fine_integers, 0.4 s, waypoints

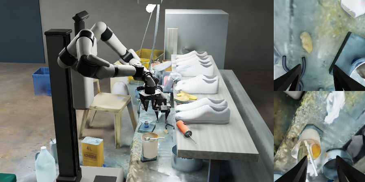R 395 -164 248, 0 -1 -100, 81 58 0, 44. L 455 61 84, 1 -11 -99, -99 -17 1, 48. Camera 498 -1749 928, -10 93 -34, 99 11 0
39468,-16434,24795,14351,27902,-94,4372,45526,6076,8446,23387,-19717,1250,4820

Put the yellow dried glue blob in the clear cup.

39469,-16614,24916,14446,27863,-124,4540,45989,5523,7046,23520,-19555,1360,4970
